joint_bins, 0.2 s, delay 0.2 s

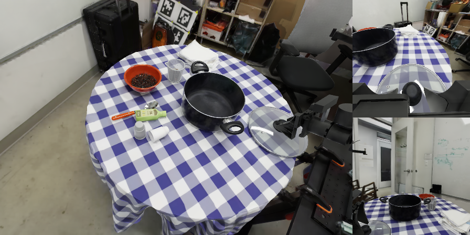R joints -17 96 23 45 0 0, 356 -110 55, 84 -26 -47, -30 -96 -1, 73. Camera 468 503 579, 33 -50 -80, -74 -66 11

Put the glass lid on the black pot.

128 128 128 128 128 128 252
